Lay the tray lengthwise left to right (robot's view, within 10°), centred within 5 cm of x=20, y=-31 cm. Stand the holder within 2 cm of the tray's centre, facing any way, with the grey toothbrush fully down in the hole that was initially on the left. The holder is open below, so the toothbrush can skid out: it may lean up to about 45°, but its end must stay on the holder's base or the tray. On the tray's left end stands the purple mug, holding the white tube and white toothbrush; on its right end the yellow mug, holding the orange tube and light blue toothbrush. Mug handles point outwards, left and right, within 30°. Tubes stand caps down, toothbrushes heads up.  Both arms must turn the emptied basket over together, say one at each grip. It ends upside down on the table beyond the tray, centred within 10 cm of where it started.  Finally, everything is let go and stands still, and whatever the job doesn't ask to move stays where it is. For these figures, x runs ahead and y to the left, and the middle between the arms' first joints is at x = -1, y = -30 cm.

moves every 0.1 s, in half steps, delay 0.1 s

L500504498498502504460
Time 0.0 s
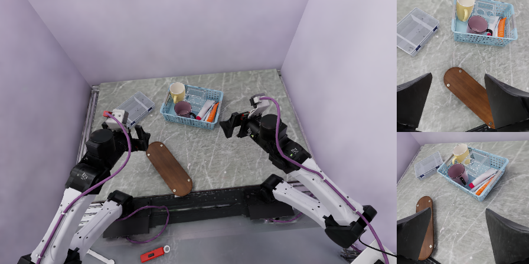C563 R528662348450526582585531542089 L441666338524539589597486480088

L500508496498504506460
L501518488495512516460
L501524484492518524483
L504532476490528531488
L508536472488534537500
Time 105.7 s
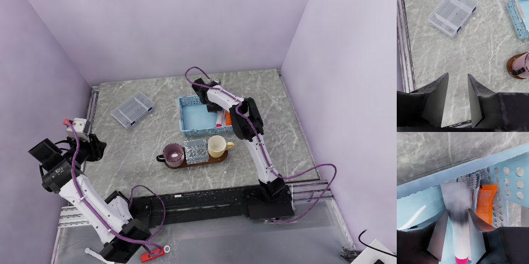C563 R527729403541581543591462484033 L406670330514548587599498485033

R496502500500500502469
R496502500500500502469
R496502500
R496502500
R496502500
R496502500
R496502500
R496502500
R496502500
hold
R496502500
R496502500
R496502500
R496502500
R496502500
R498498504504500502490
R499494508506502500490
R501482514514502499490
R501470518522502497490
R503446516534504496490
R505420516542504495490
R505392514546504495490
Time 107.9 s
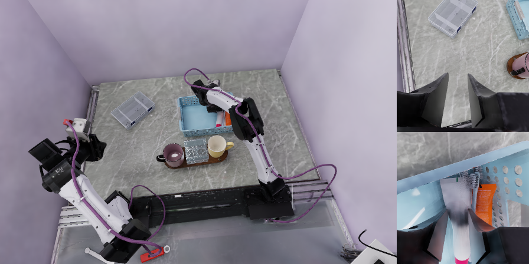C563 R527729403543578546590461483032 L406670330514548587599498485033

R505364516553504493490
R509334523559506492490
R514336533557508494490
R519346543552510495490
R525366546546510497490
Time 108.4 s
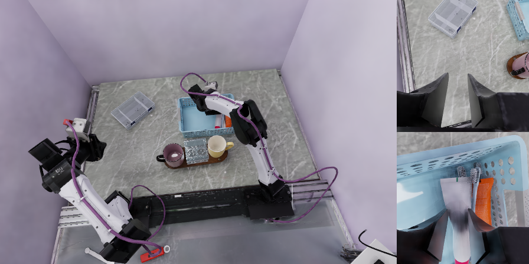C563 R524724399542572555590461482032 L406670330514548587599498485033

R530352540551512493490
R530360536549510493490
R528358536547510493490
R524362538544510495490
R520340539552508495490
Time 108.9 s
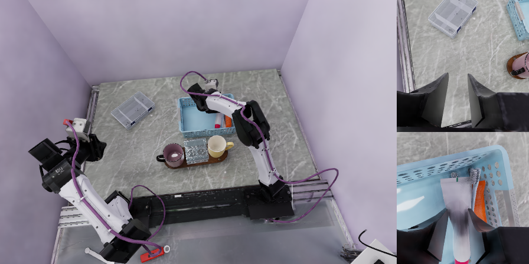C563 R524720400542568560590462479032 L406670330514548587599498485033

R522350535548508495490
R522352535546508495490
R524362536542510495490
R524342534550508495490
R524348532548508495490
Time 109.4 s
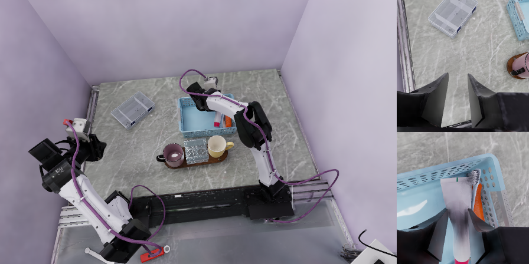C563 R523715401542564564590464477032 L406670330514548587599498485033

R524352532546508495490
R524360532542510497490
R515350521548506499490
R515358519544506499490
R503336510552500501490
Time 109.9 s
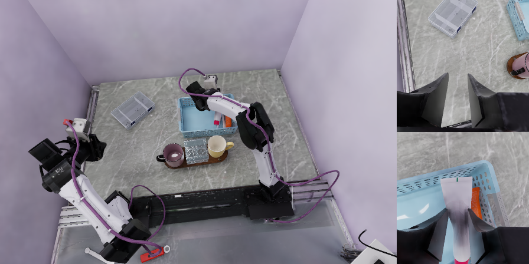C563 R522711401541560569591465477032 L406670330514548587599498485033

R507340518550502503490
R517352521546506501490
R508354505546500505490
R497354484546494507490
R492354471546490507490
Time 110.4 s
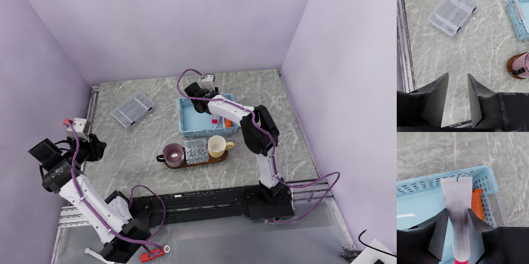C563 R518705399534556576593469481032 L406670330514548587599498485033

R493352490544496509490
R489350491547494513490
R489360481545492513490
R496372476541494511490
R480360467543488515490
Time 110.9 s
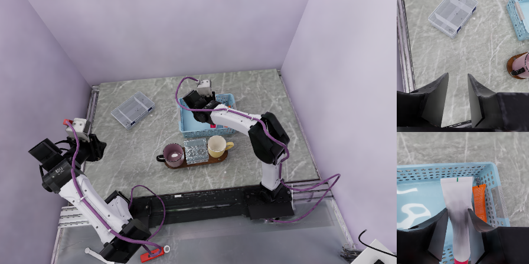C563 R512699390522551583596473492032 L406670330514548587599498485033

R474354466545486519490
R486366473541490519490
R480364469541488521490
R474360468541488525490
R482370473539490523490
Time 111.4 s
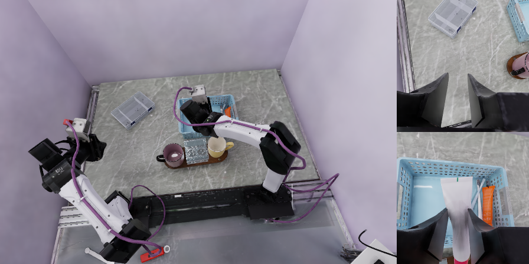C563 R504692380506544590597477505031 L406670330514548587599498485033

R476368464538488526490
R474364462540486529490
R478368465538488528490
R473362458538486530490
R471360458538486534490
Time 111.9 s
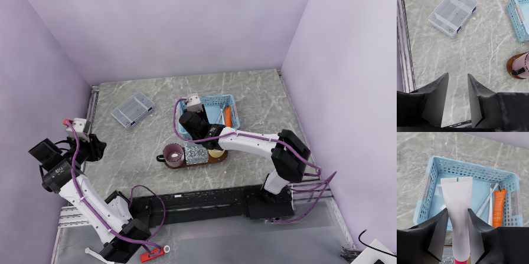C563 R495686369488537592596481520031 L406670330514548587599498485033

R480368467536490532490
R480368465536488534490
R478364463534488536490
R486368469532492534490
R480360463532490538490
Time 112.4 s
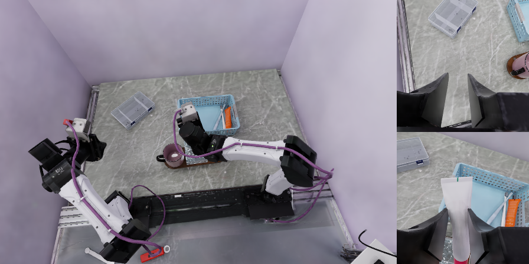C563 R486680358469528591592486535031 L406670330514548587599498485033

R480358463533490542490
R484362465531490542490
R476362464531488548490
R468360466531486552490
R479366477527492552490
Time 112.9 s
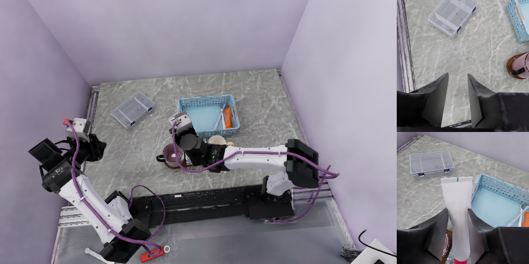C563 R476674347453517586587491549031 L406670330514548587599498485033

R469390486527492550490
R460416497527492546490
R467434508524496540490
R471452510520498531490
R485444513518502529490
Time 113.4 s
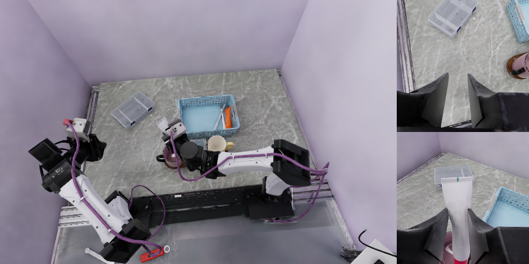C563 R466675343441505580580496559031 L406670330514548587599498485033

R491434517516506531490
R495436518514506527490
R501436518514508525490
R507426516512510525490
R511424519512510525490
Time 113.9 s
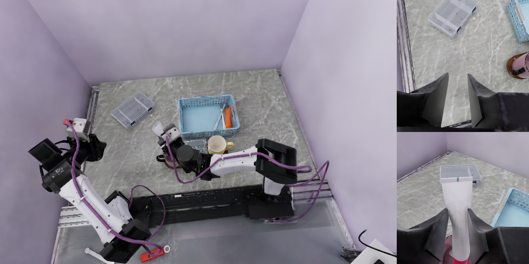C563 R460681342437503578577495563031 L406670330514548587599498485033

R513424519510512525490
R513428519511512523490
R513434521511512521490
R513434521511512521490
R513432521511512521490
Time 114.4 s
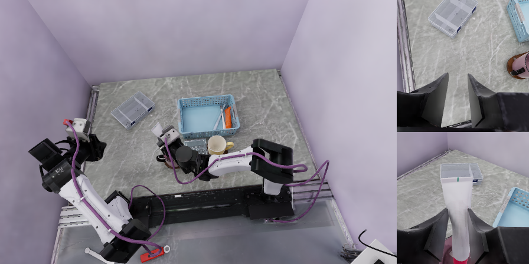C563 R459683342437503577577494564031 L406670330514548587599498485033

R515426521511512523490
R517420521510512525490
R517416521510512525490
R517416521510514525490
R519416521510514525490
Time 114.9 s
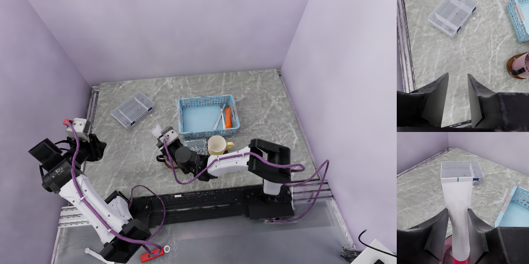C563 R459685342436504577576493564031 L406670330514548587599498485033

R519416521510514525490
R517420519510512525490
R517426519509512523490
R515434515507510518490
R509450511503506514490
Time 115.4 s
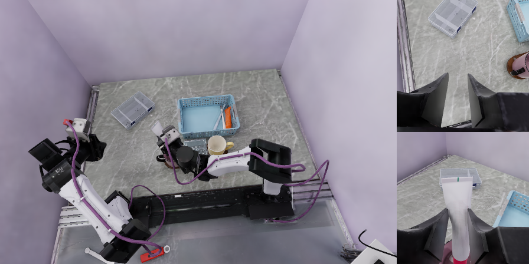C563 R459680343438498578578495562031 L406670330514548587599498485033

R504470506501502508490
R498490504
R496504504
R496508502
R496510502
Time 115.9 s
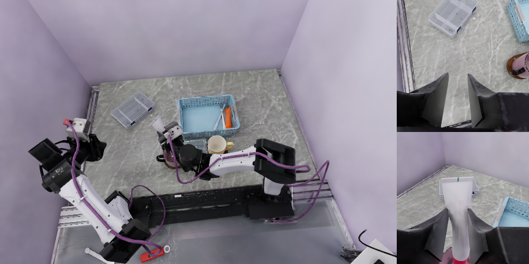C563 R461673344440492580580499560031 L406670330514548587599498485033

R496510500
R496512498
R496512498
R496512498
R498510498
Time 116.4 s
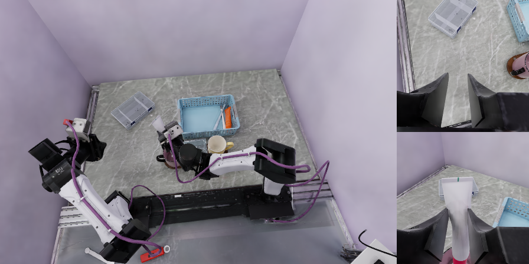C563 R461673345441493580580499560031 L406670330514548587599498485033

R498508498
R498506498
R498506498
R498504498
R498504498
R498500498502500504490
R500494498501502508490
R506508492501502510490
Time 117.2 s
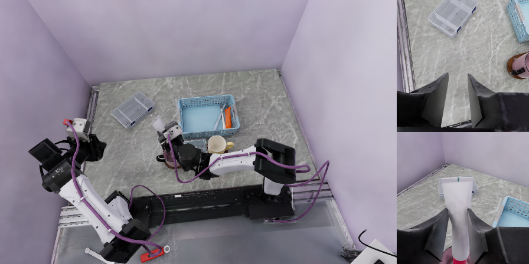C563 R461674345440493580580499560030 L406670330514548587599498485033

R513524485501502512490
R521552479501504510490
R528576474500504506490
R524582467500502502490
R524570469
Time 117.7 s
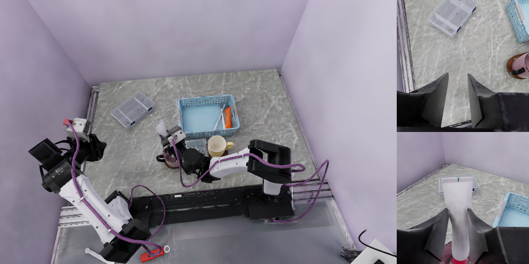C563 R462681343440491580580500560030 L406670330514548587599498485033

R522546475
R519534481502504506490
R519530483500504504490
R517530483
R519532485500504498490
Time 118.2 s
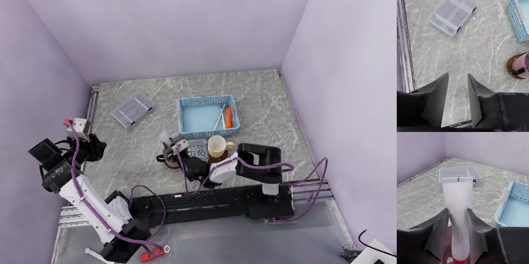C563 R464689339440491580580501560030 L406670330514548587599498485033

R517528487
R515526489
R515526489500502496490
R515530487
R515534487501500492490
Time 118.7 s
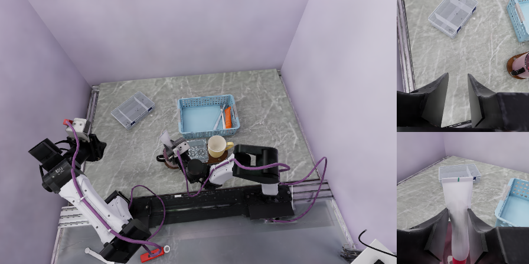C563 R465692338440491580580501560030 L406670330514548587599498485033

R515530487500502494490
R513524489500502494490
R513518491
R513516491
R512516493
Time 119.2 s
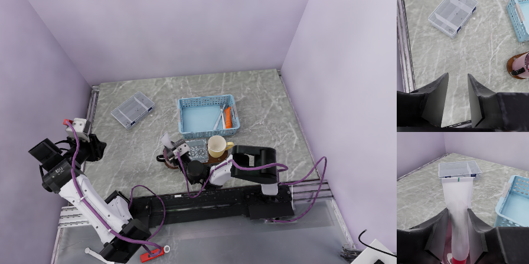C563 R465694338440493579580500560030 L406670330514548587599498485033

R512516493
R512514493
R508508497
R506502498
R502500502500500500489
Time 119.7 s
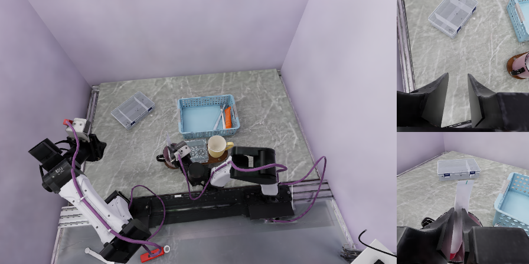C563 R466696336440493580580499560012 L406670330514548587599498485033

R502500502500500500489
R500500502500500500489
hold
R500500502500500500540
R500500502500500500540
R500500502500500500537
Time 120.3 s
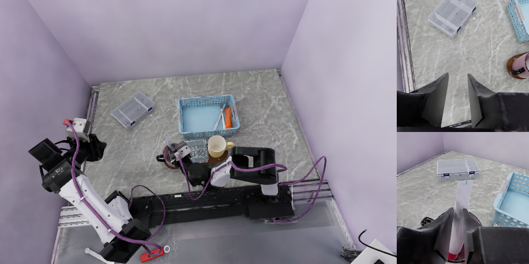C563 R467696336440493580580499560033 L406670330514548587599498485033

R500504500500500498507
R500504502
R500504502
R500504502
R500504500
R500504500
R500504502
R506502500498502498500
R510502497498504496500
R521498483498504496500
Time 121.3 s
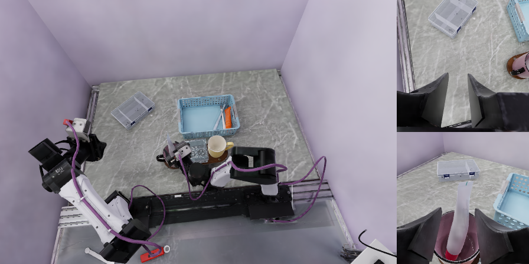C563 R467696337441493580580499560054 L406670330514548587599498485033

R534494472498506494500
R541494457497502484500
R541488447495500478500
R535464460492500475500
R527450478488500475500
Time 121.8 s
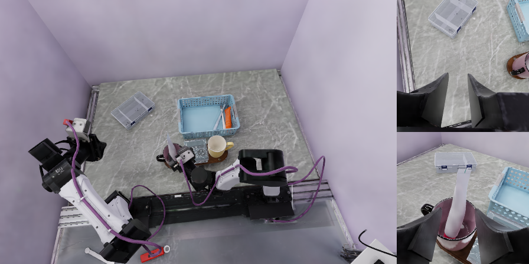C563 R472696331441499580580493559054 L406670330514548587599498485033

R537458510480504475500
R546468535472508474500
R559490554466512474500
R568510566462514472500
R559520550463512476500
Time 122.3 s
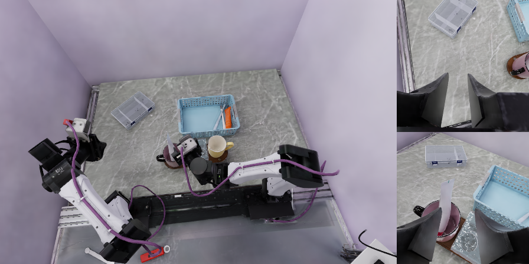C563 R480686336446514583582489555054 L406670330514548587599498485033

R555518546461512479500
R555508546459514483500
R547496541465514490500
R553486545462518494500
R553488543458520495500
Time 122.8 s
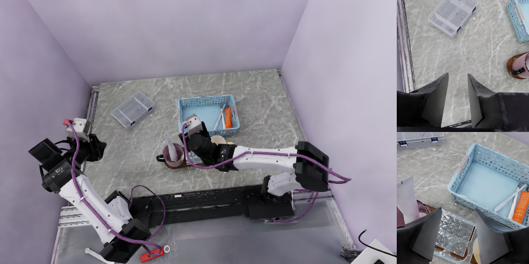C563 R491688348459537583587488548054 L406670330514548587599498485033

R542488531466516498500
R546490537462522498500
R546504535458524495500
R551506545450528495500
R559502554450534495500
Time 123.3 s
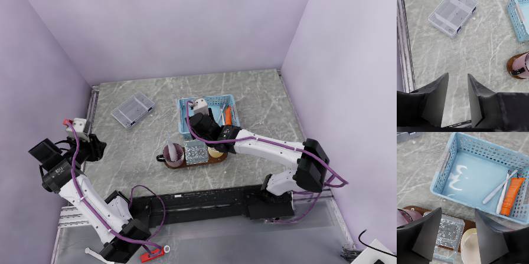C563 R499685358472554579592493537054 L406670330514548587599498485033

R561504544448536497500
R556506536448536497500
R554508530446538499500
R556506530448538501500
R548506537454540505500
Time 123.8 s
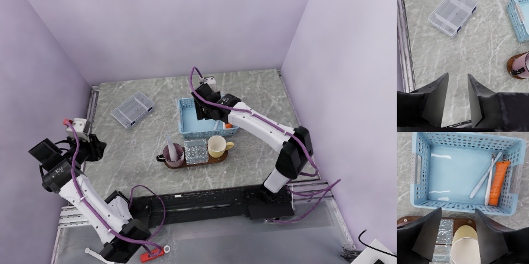C563 R508684372490574566599498516054 L406670330514548587599498485033

R539508545459540509500
R531532542463538512500
R526554536465536512500
R525564522469532510500
R521568515471530508500
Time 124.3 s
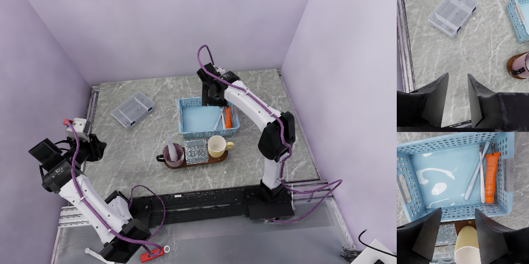C563 R515690383501587550600503493054 L406670330514548587599498485033

R519566517473530508500
R521566521476530506500
R517548515482524507500
R517546513482522505500
R515536511484520505500
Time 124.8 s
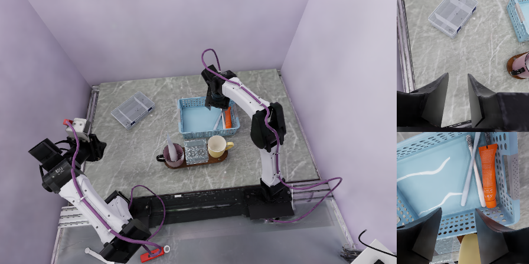C563 R520705388507593535598501478054 L406670330514548587599498485033

R513536513484520503500
R515538513486520503500
R516530507486518501500
R510518503490514503500
R508508505492512503500
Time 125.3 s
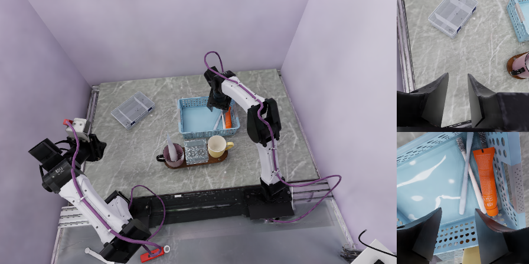C563 R522713391509596527595500470054 L406670330514548587599498485033

R508506505494512502500
R508506506494512502500
R508508505494510502500
R510510503494510500500
R510508503494510500500
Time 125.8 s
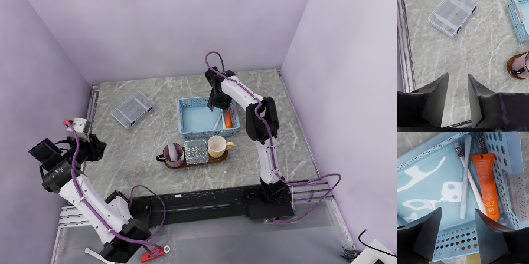C563 R523716393509596525594499467054 L406670330514548587599498485033

R508502501496510502500
R506496500496508502500
R506492496496508502500
R504492496496506502500
R504492496496506502500
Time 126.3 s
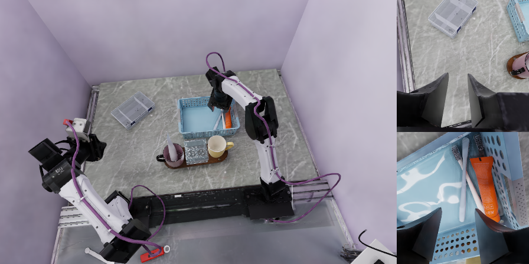C563 R524717393510597524594499466054 L406670330514548587599498485033

R504494494496506502500
R504494496496506500500
R502498496
hold
hold
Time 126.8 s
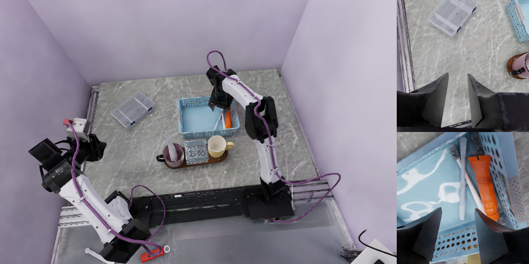C563 R524716393510597522593499463054 L406670330514548587599498485033

hold
hold
hold
hold
R498502506504498502468
R493504514506498502468
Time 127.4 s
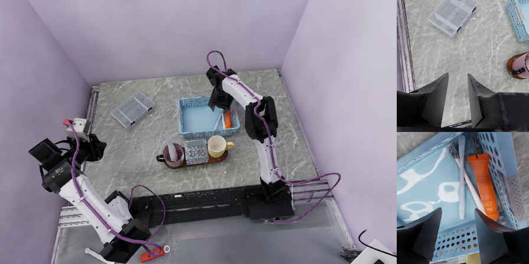C563 R524716393510597522593498463051 L406670330514548587599498485033

R495520518508500503476
R499534522508500503500
R501550518
R505560514
R505548512
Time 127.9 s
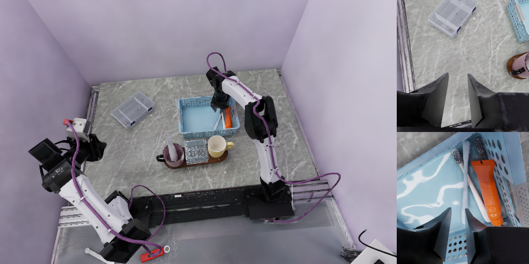C563 R524720394509597524593500463023 L406670330514548587599498485033

R505542512502500500500
R505534510
R506534506
R506530502
R506528502500498500500
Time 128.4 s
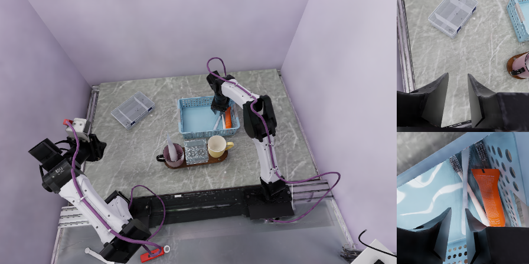C563 R524726395510597524592500462023 L406670330514548587599498485033

R506526504
R506528502
R508528501498498498500
R508526497
R508526497496498498500
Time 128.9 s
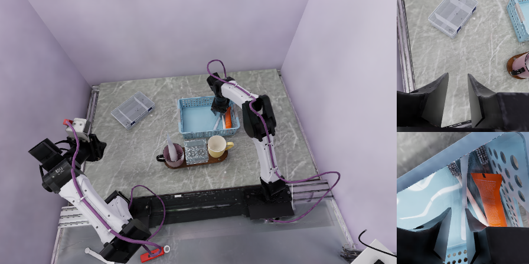C563 R524729396510597523592500462023 L406670330514548587599498485033

R506520496
R506520496
R506520496
R506520496
R506520496
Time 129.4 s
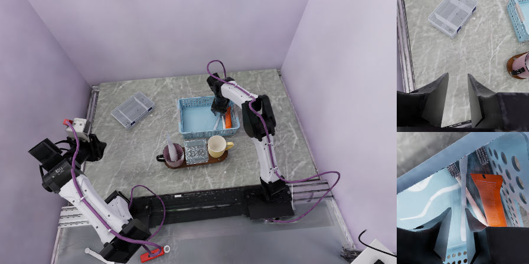C563 R524729395510597523592500462023 L406670330514548587599498485033

R506518496
R506518496
R506518496
R506518496
R506518496
R506518496
R506518496
R506518496
R506518496
R506518496
R506512496
R508508497
R508500495
R510492495
R510496495
R510498495
R510504495
R508510495
R508512495
R508514497
R508518497
R508518497
R508518497
R508518497
R508518497
R508518497
R508518497
R508518497
R508518497
R508518497
R508518497
R508518497
R508518497
R508518497
R511516491
R513514487494498496500
R513504487494498496500
R513492485494498496500
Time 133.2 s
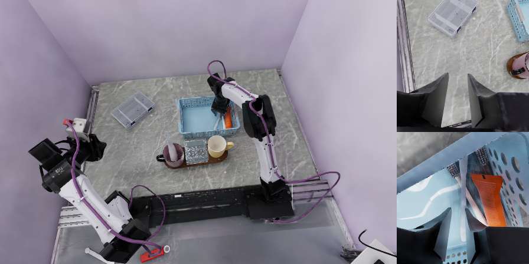C563 R525730395509597523592500462023 L406670330514548587599498485033

R513484491
R510476495498498498500
R506476498
R500474506504498500500
R495482510
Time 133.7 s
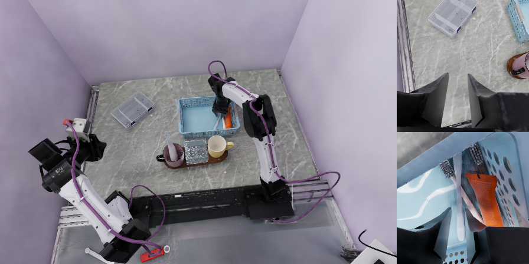C563 R526730395510597521592499462023 L406670330514548587599498485033

R495488510506498500500
R495488512506498500500
R495494510506498500500
R495498508
R496502506
R498502504
